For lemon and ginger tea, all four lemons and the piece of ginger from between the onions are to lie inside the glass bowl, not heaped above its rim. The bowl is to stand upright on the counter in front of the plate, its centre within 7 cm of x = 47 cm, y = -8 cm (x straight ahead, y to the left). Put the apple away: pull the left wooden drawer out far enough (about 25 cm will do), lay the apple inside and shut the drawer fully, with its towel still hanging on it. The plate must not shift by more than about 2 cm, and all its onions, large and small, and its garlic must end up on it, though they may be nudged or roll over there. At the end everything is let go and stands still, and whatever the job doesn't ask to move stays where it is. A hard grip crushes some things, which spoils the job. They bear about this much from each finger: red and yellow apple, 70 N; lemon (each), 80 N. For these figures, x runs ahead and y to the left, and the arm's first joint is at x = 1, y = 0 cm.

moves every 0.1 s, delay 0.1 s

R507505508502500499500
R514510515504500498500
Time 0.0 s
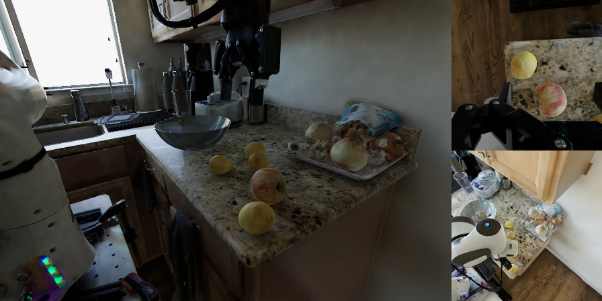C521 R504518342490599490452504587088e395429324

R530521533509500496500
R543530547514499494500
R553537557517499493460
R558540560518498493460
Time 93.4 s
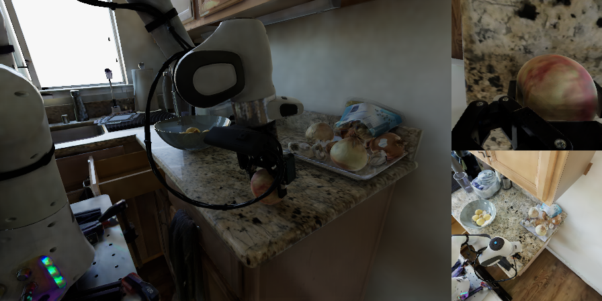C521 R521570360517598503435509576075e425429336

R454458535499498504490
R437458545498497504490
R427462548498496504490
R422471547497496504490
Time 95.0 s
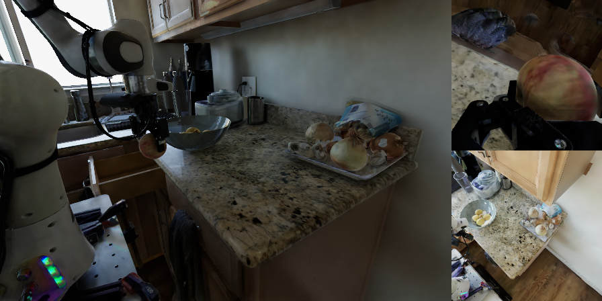C521 R434562414500600498415502552075e405428324

R429521563498494503490
R432527569498494502490
R434533572498495502490
R437542573498495502490
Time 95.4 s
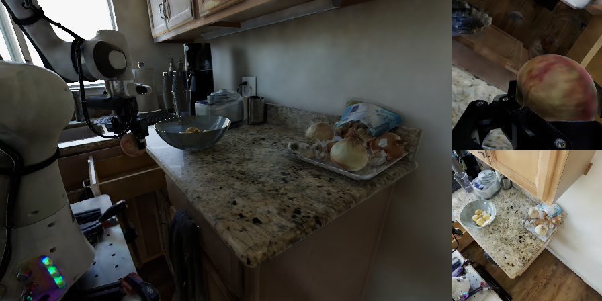C521 R414566430500600499410501544075e406428339

R439550574498495502490
R444561571499495502490
R448570568499496501490
R455580560499497500490
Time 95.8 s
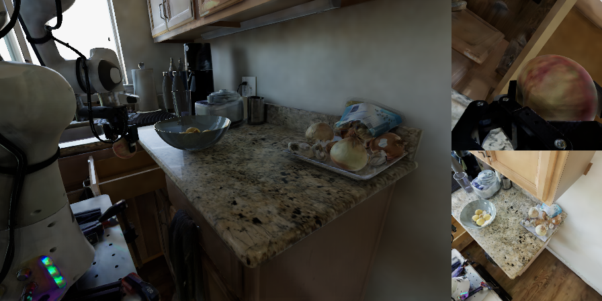C521 R397578448500600501407500538075e408433363

R460586553499497500490
R471583541
R480577532
R489562522
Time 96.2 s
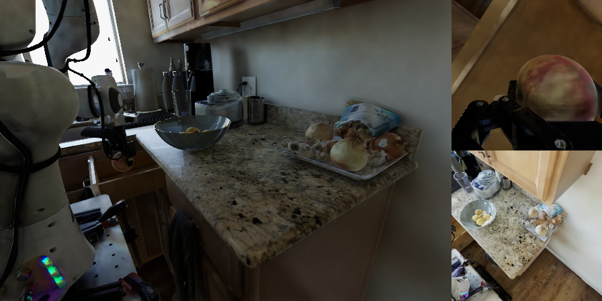C521 R388600459499600500406499534075e408445385

R494548516
R496531512
R497518509
R497511507
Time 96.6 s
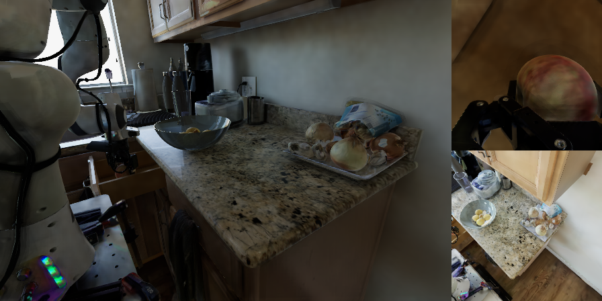C521 R387610462499600500406499534075e407454394

R497507505
R497507503500501499514
R497508502500501499513
R498508502500502499513
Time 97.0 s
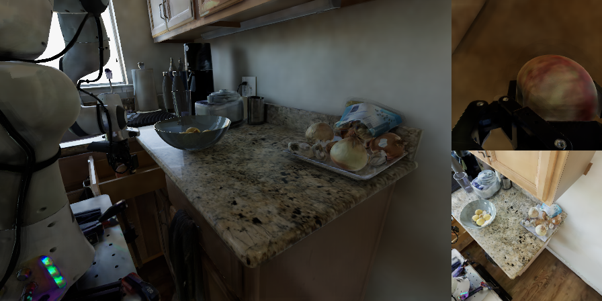C521 R387610463499600500406499534080e406455395

R498508501500502499508
R498508500
R499507500
R500505500
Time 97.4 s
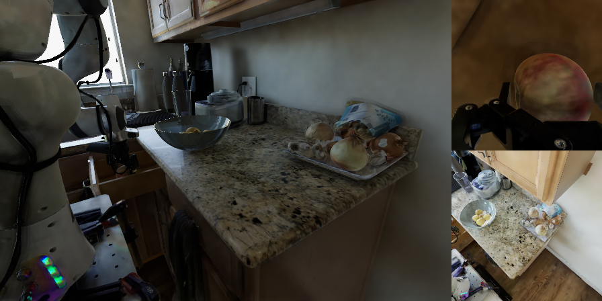C521 R386612463500600500406500535088e406455396

hold
hold
hold
R500498499
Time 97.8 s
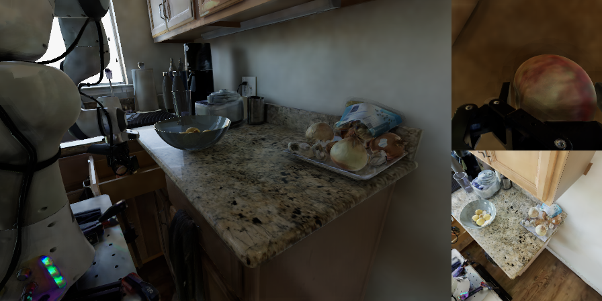C521 R386613464500600500407500536088e405455396

R500498499
R500498499
R500498499
R500498499
R500498499
R500498499
R499486499
R499474498
R494451495501500499500
R490433488501501498500
R476422475502504495500
R465418463504506493500
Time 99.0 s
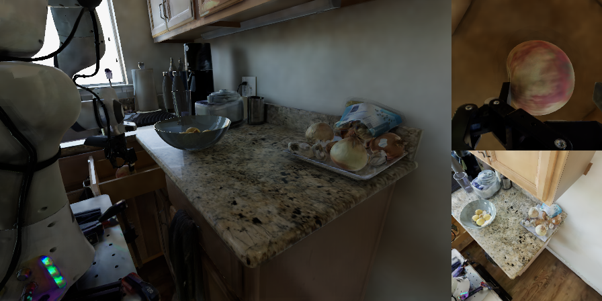C521 R383599466501600504407500536088e404449388

R450428451506508490460
R442440443508508488460
R439464440509510486460
R438484441510510485460
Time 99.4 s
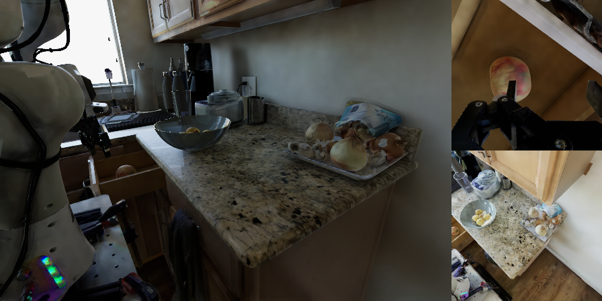C521 R363581454512598513410505543068e397438373

R443511447511511484460
R446532454511511483460
R460556468511511484460
R470575483510510484460
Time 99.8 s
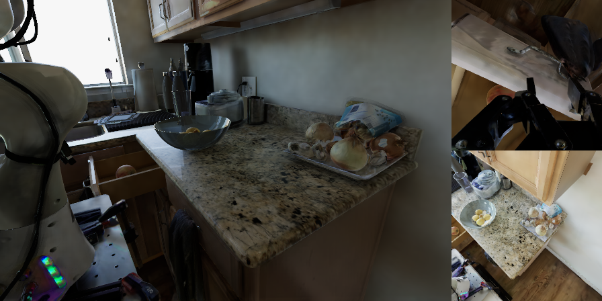C521 R345584437528593524415512552032e386439370

R492580504508509486468
R510580518506508487477
R518562525504506490486
R520544525503504492495
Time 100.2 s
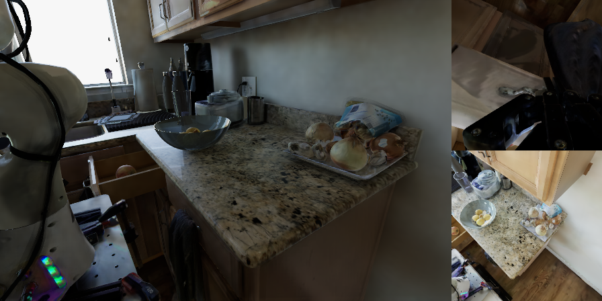C521 R345605436540587527421518559000e374450379

R512524519502502495500
R504510512502501496500
R500503506501501497500
R499501503
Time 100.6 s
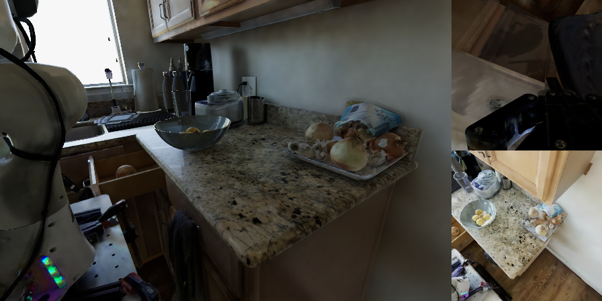C521 R348611440543586528423519561000e371456384

R500501502
R502502501
R501503500
R501503499
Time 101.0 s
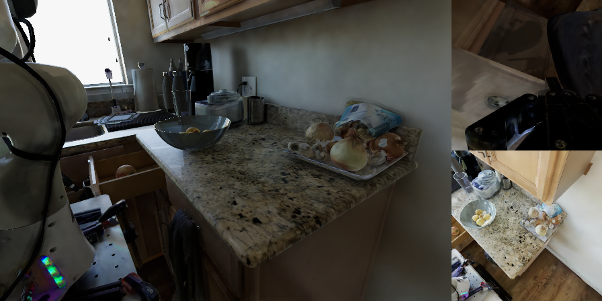C521 R348611441545585529423520561000e370457384

R500502499
hold
hold
hold
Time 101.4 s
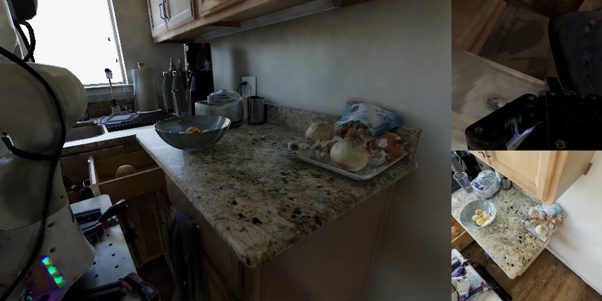C521 R348611441546584528424520562000e369457384

hold
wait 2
R509499505
R517499510
R530499518
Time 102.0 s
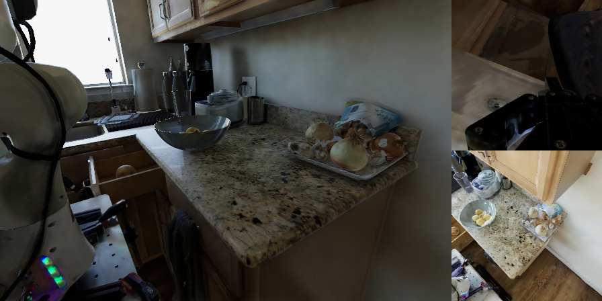C521 R348611441546584528424521562000e370457385

R540499524
R550500531
R562499537
R570498542
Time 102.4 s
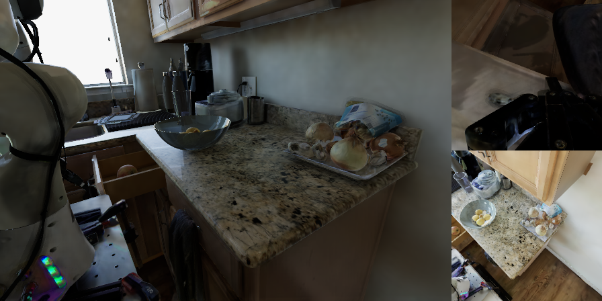C521 R358612447546584527425521563000e373458387

R574497544
R574497544
R571497542500497501500
R569497541
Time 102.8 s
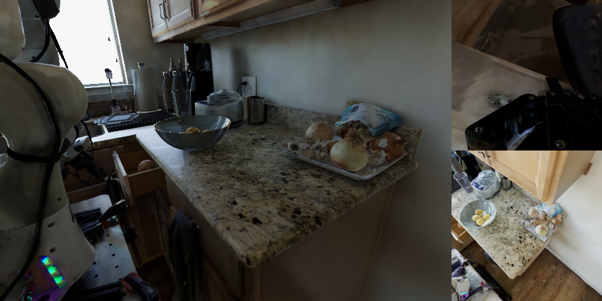C521 R377612459546585527425521563000e380458391

R567497541
R560497538
R554498534
R544498528
